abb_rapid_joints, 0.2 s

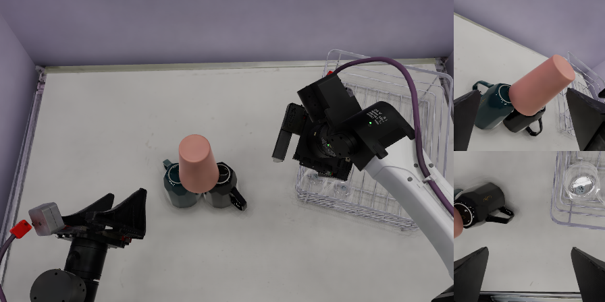R joints 30 106 108 -68 5 47, 354 -91 223, 40 13 -91, -26 -93 -24, 88. L joints -9 30 18 15 0 -38, 281 237 256, 99 -16 5, -15 -77 62, 88. Camera 34 55 929, 44 -1 -90, -3 -100 -1
T_ROB_R: MoveAbsJ [29.5,105.7,108.0,-67.6,5.2,46.5], vmax, fine, tool0;
T_ROB_R: g_MoveTo 87.8;
T_ROB_L: MoveAbsJ [-8.8,29.9,17.8,14.8,0.0,-38.5], vmax, fine, tool0;
T_ROB_L: g_MoveTo 88.4;

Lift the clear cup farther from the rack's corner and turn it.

T_ROB_R: MoveAbsJ [19.5,110.4,110.0,-80.8,2.0,60.1], vmax, fine, tool0;
T_ROB_R: g_MoveTo 60.8;
